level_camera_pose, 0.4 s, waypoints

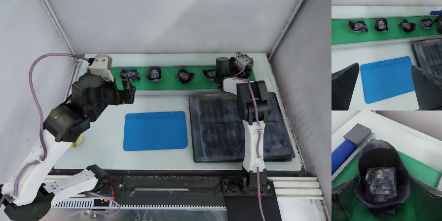R 381 884 728, 82 25 52, 54 0 -84, 79. L -162 580 430, 26 35 90, 96 -18 -21, 85. Camera 950, -2 86 50, 100 2 0
R595721432582525552554500416079 L460645357526535590596482479085

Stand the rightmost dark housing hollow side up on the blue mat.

R595720433581524553555501416062
